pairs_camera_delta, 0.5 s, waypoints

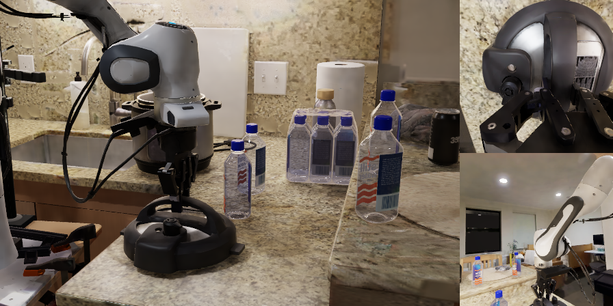R -97 100 1097, 0 97 26, 33 -24 91, 30. Camera 377, 0 -96 -28

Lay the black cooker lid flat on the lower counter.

position x=+0 y=+2 z=+1 rotation rx=-0.1 ry=+0.0 rz=+0.5 grip=-23
